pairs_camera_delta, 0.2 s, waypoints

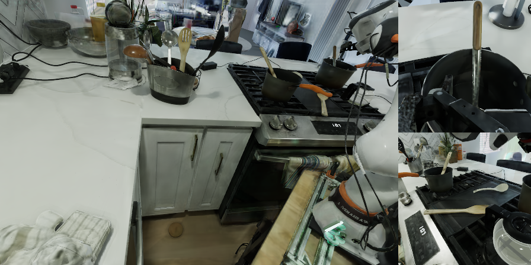R 858 -459 1105, 7 -5 100, 98 16 -7, 84. Camera 449, 15 -76 -63

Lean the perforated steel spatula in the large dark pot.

position x=+1 y=-2 z=+1 rotation rx=+0.3 ry=+0.2 rz=+0.1 grip=+1
